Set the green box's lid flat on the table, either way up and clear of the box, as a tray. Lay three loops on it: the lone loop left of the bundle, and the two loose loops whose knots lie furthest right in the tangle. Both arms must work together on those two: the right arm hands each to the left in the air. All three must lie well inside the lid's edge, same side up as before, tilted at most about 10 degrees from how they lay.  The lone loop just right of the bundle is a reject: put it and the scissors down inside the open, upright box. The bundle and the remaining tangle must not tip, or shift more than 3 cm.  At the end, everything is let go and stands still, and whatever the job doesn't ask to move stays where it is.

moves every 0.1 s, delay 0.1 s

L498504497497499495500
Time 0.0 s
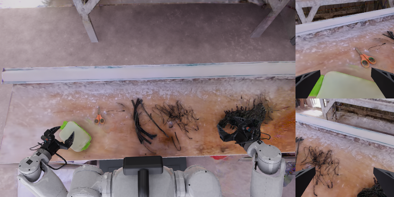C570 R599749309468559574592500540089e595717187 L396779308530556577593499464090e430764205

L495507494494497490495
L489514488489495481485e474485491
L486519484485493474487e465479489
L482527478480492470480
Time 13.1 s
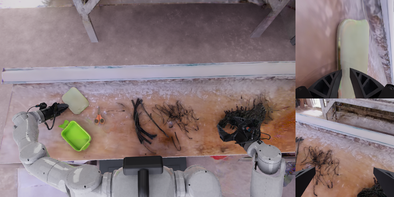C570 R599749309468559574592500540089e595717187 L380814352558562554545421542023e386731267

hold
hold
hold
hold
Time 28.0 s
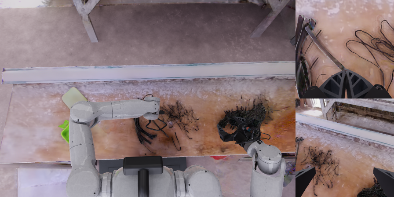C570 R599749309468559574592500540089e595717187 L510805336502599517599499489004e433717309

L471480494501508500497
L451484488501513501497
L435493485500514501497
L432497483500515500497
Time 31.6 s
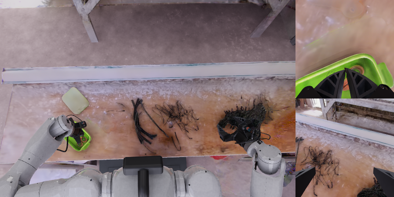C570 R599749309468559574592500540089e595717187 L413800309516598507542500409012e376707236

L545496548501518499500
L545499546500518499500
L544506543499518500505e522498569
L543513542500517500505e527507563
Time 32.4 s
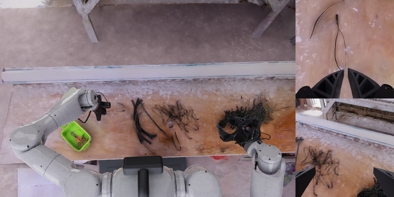C570 R599749309468559574592500540089e595717187 L442807339521598501505500400016e388704280

L501512498
L501505498e499506499
Le499504498
hold
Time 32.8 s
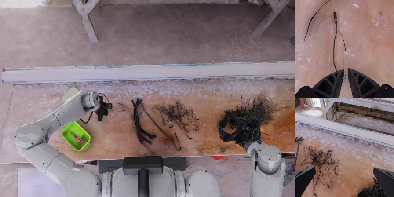C570 R599749309468559574592500540089e595717187 L443812339521598501504500400016e389707282

hold
hold
hold
hold
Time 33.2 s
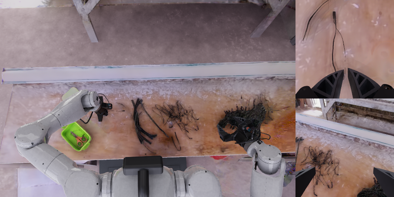C570 R599749309468559574592500540089e595717188 L443812339521598500504500400016e389708282

R498500502499500499493 L501504500
R496501504498500499493 L502509500
R490522509495499498484 L503512499
R487544512493498497488 L503512499
R482559512491497497478 L503509499
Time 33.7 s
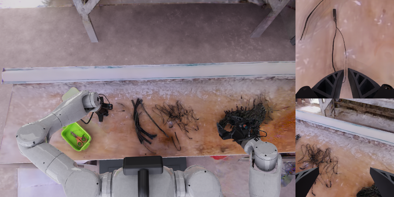C570 R598755312470563572592499539075e598717190 L443815339521598501504500400016e390709283

R482562513491497497484 L503507499
R482564513490497497477 L502504499
R482564513490498497484 L501502499
R482563513491498497479 L501501500500500500484
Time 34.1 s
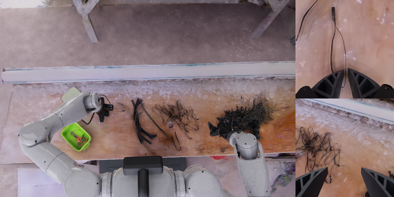C570 R592780317473573562591499541048e607717201 L443817339521598501504500400016e391710284

R483562512491497497487 L501501500500500500484
R485553511493498498483 L501501499500500500495
R488544511494498498489 L500501499
R491531509496499499493 L500498499
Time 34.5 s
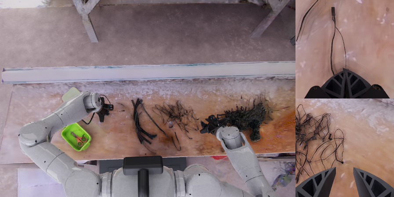C570 R586802323475580554590500543025e616719217 L443817339521598501504500400001e391710284

R494520508 L500496499
R497510503 L500489500
R500503501 L500484501
L500481503
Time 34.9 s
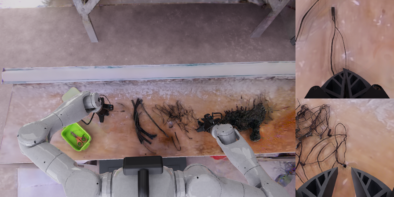C570 R584809325475582552590500544022e619718225 L444815338521598500504499400001e390709283

L500480503
L500482503
L500485502e496499494
L500492502e497502495
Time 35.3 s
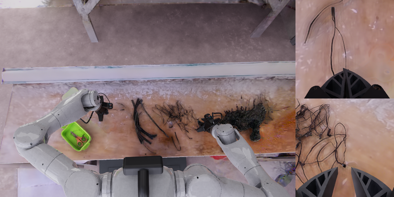C570 R584809325475582552590500544022e619718225 L444809338520598500504499400001e389707282

L500497500
L500500498
L500499500
hold
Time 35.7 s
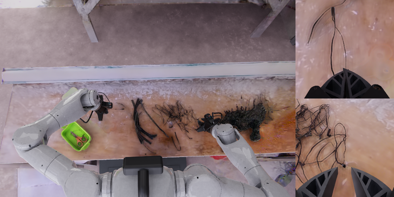C570 R584809325475582552590500544022e619718226 L444808339521598501505500400001e388707281

hold
R498505503 L497494501500496500500
R496509506 L493489502500492500500
R496512505 L485490505501480500500
R496511505 L478493507501470500500
R498509503 L472498504500465500500
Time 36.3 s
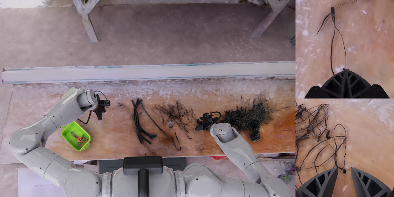C570 R583812328475581552590500544022e620717231 L439804340520598505525500403001e386707277

R499507502 L470500504500462500500
R500504501 L469501504499461499500
R499502500 L469502504499461499500
R500501500500500500479 L468503504499460500500
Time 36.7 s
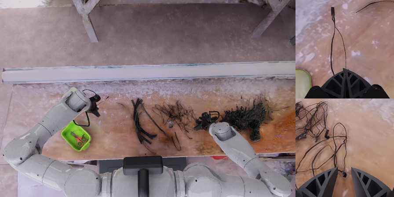C570 R582814329475582552590500544022e621716235 L427803343514598515573500431001e382710269

R500501499500500500479 L468503502499460500500
R500501499500500500491 L467502503499459500500
L466501504499458500500
R500499499 L465501504498458500500
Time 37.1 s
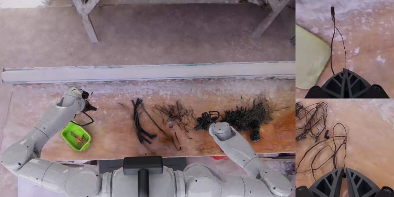C570 R582815329475582552590500544005e621716235 L415804345505598520598499482001e380712265

R500496499 L466501505498460501500
R500489500 L468500506499461501500
R499485500 L471499506500462500500
R499482501 L473503506500466500500
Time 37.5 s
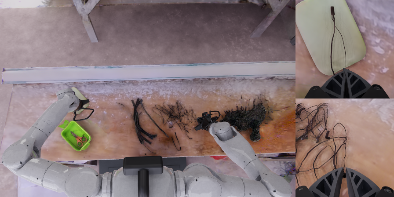C570 R582812328475582551590500544005e620717232 L402805347493598517592499540001e381713266

R499482500 L476507506500470501500
R500484501 L487516504499483500500
R500488501 L496524501499494500500
R500493500 L499521499e503512503
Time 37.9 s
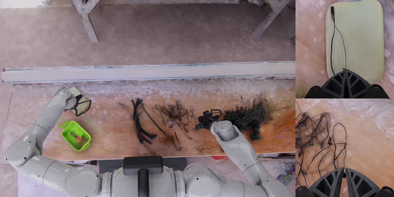C570 R582806329475582552590500544005e619718228 L394808349487598514573499569001e382714269

R500497500 L500515497e502511500
L500508498500500500514
L500504498500500500511
L500500501500500500507
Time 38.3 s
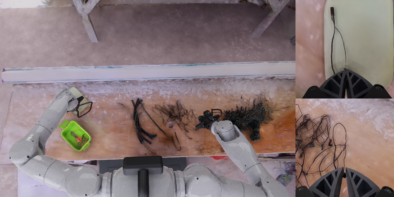C570 R582805329475582552590500544005e619718227 L394814348487598514572500569008e383717269

hold
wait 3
R492495501500497500496 L502491499501502500500
R484489502500494500496 L504481498501505499500
R462488507500485500496 L513477497505515498500
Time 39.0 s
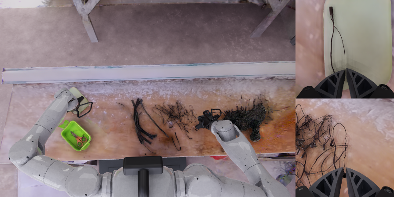C570 R581803329473582551589500546005e619717229 L395812348488598514574500567012e382717268

R445490510500478500496 L522477495508524498500
R433493511501474500496 L529481489510531497500
R432496510501473499496 L531483488511534497500
R432497510500472498496 L530486484510535497500
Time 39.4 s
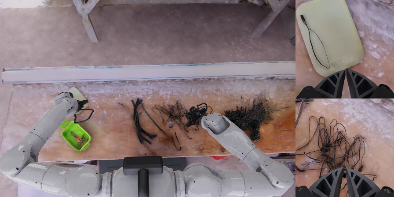C570 R558799333459581542572501570005e621709247 L405803346499596529593490534012e378712258

R433498510500473498496 L532488483510536497500
R432498511500473499496 L532488483510536497500
R432497511500472500496 L533488483510536497500
R432496512501473500496 L532488484510536497505
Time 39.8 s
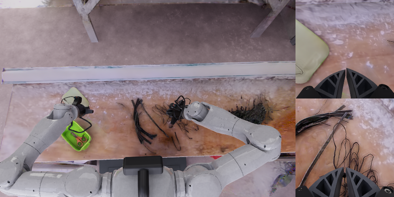C570 R531798336446581523540501592005e611698279 L419797341522589539597485479012e376708248

R431496512501473499496 L532488484511536497505
R430496512501473499496 L532488485511536497500
R430496514501473500496 L532489484510536498500
R431496512501475500496 L531490486509533498500
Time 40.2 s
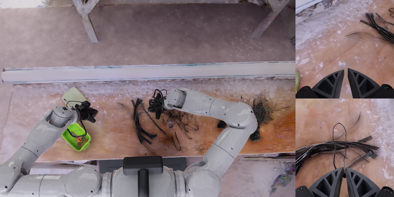C570 R503796340442581501503501600005e590696300 L433791335546582534571489430016e376707245

R432496511502476500496 L531489489509532497500
R439497506501482501496 L528492493508527497500
R447498502501489501496 L524496495507522498500
R463500497501495500496 L519503498504514499500
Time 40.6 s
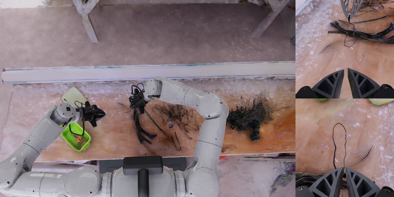C570 R478795343444581485474500596005e568700311 L445788331561576521535497406016e376708249

R473499495 L515508500502507500500e503513509
R488500498 L509506500e502511503
R495500500 L504506495
L500505496
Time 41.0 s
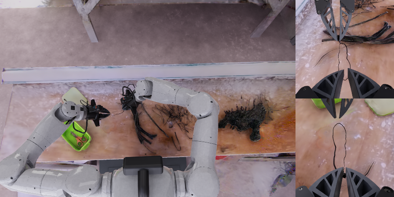C570 R469795341444581483471499596005e561701313 L450789332563575518526501403016e377712252

hold
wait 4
L504505499
L507510499500499501500
L509512499
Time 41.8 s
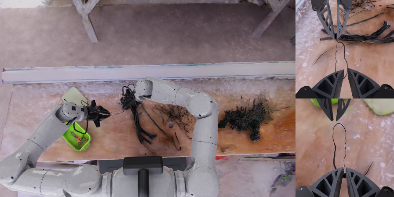C570 R469795341444581484471499596005e560701313 L451791331563576517526500403016e377712253

L510512499
L508509500
L505507500
L502504500
